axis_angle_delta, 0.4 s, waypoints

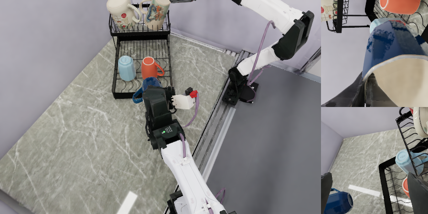R 336 -276 410, 90 43 -9, 30 -75 -59, 86. L 260 38 279, 38 -86 -35, -36 21 -91, 6. Camera 32 390 862, 25 -44 -86, -88 -47 -1

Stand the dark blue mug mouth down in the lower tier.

right position: -0.6 12.9 -5.4; rotation: 0.74 0.48 0.47 38.1; gripper: 8.7
left position: 3.8 7.1 4.9; rotation: -0.51 -0.81 -0.28 26.0; gripper: 0.0
